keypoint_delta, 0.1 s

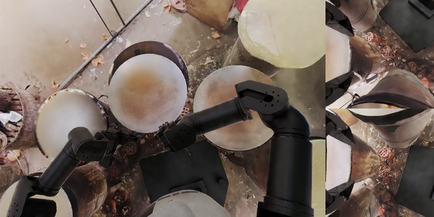R -77 952 25, -10 98 19, -84 2 -54, 92. L -265 957 9, 11 97 20, -92 2 40, 92. Camera 967, -11 99 11, 99 11 0

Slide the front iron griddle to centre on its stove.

R497494524498498507495499512 L501488523501496513502499516
